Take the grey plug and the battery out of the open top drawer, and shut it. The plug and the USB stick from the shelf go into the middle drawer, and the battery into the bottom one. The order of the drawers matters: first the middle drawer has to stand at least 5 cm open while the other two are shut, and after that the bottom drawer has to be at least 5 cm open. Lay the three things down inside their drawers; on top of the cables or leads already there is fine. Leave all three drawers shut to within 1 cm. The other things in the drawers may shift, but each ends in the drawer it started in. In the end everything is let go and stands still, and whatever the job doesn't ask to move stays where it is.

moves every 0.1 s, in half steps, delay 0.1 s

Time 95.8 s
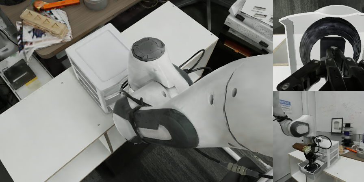C563 R506684325501600499422500437013e554544249

hold
hold
R500500500500500500515
R500500500500500500515
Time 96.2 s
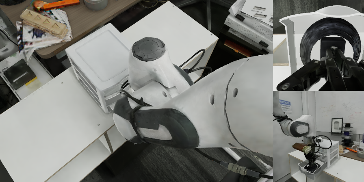C563 R506684325501600499423500437013e555544249

R500500500500500500515
R500500500500500500507
R500466500
R500432500
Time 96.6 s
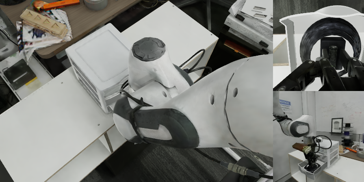C563 R506684325501600499423500437028e555544249

R515424481504500501500
R532426464509500504500
R552452438513500506500
R565476423516500509500
